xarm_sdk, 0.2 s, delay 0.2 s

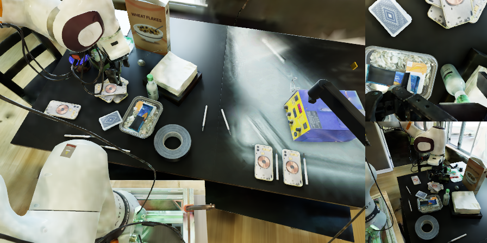R 478 16 211, 1 -2 -100, 99 -17 1, 89. Camera -10 -188 809, 44 -3 -90, 0 -100 4
arm.set_servo_cartesian([478.4, 16.2, 210.8, 179.4, 0.9, 80.5])
arm.set_gripper_position(850)

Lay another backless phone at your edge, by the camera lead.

arm.set_servo_cartesian([535.9, 108.5, 107.3, 180.1, 0.1, 95.6])
